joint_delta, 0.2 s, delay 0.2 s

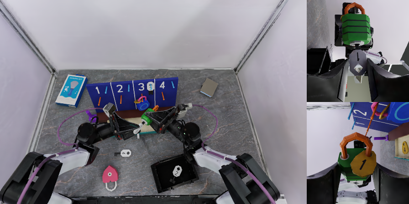R joints 28 96 34 63 -18 91, 345 -20 197, 69 73 1, -3 4 -100, 58. L joints -20 98 31 71 49 -99, 295 35 200, 37 -93 6, 9 10 99, 34. Camera 56 -23 877, 47 -2 -88, -2 -100 1

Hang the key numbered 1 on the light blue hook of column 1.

R498500501486493498459 L499499493499494495466
